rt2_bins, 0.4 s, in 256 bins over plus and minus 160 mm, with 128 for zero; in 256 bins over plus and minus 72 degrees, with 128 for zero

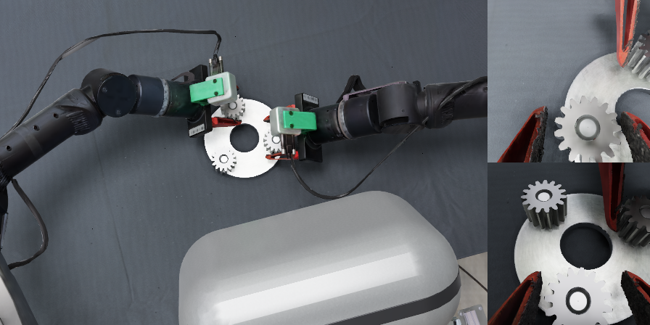R 359 -64 32, 18 76 -63, 98 -22 1, 53. L 432 -12 29, -12 -77 -63, -99 16 0, 54. Camera 156 44 1018, 18 -5 -98, -26 -96 0

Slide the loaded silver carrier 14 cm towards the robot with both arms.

0 127 129 130 128 128 128 178 129 129 128 128 128 128 176
